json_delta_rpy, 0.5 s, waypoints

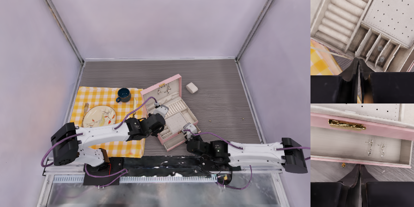R 123 -155 38, 69 34 -64, 56 -81 17, 0. L 174 24 104, 58 -37 -73, -54 -84 -1, 0. Camera -168 20 947, 50 1 -87, 0 -100 -1

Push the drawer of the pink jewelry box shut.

{"right": {"position": {"x": 40.9, "y": 18.3, "z": -5.5}, "rotation": {"roll": -1.5, "pitch": -0.6, "yaw": 0.5}}, "left": {"position": {"x": -2.9, "y": 2.3, "z": -5.8}, "rotation": {"roll": 0.6, "pitch": 1.0, "yaw": -0.3}}}
